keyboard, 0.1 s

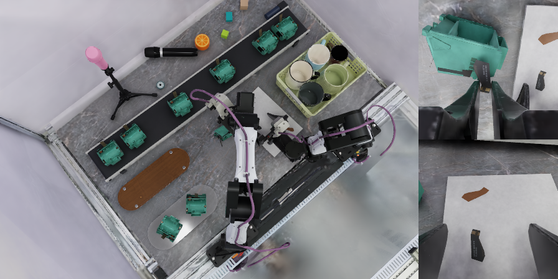R 193 1356 331, -65 12 75, 76 -3 65, 83. L 88 1310 295, -26 94 24, 68 0 73, 10. Camera 1402, 0 98 19, 100 0 0

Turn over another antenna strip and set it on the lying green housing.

L> f1 s1 k1 x5
